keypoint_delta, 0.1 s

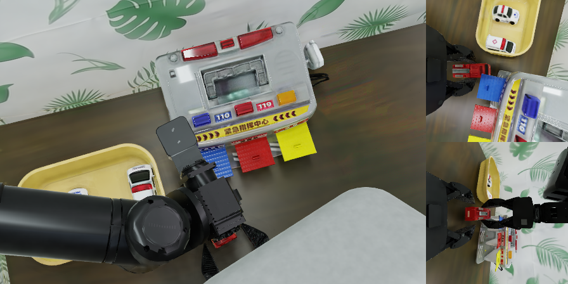R 19 959 25, -48 26 84, 87 0 50, 65. L -6 954 65, -2 100 3, 89 0 45, 42. Camera 1013, 0 98 19, 100 0 0

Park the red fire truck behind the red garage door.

R500500500530500517470500483 L500500500490500495510500505
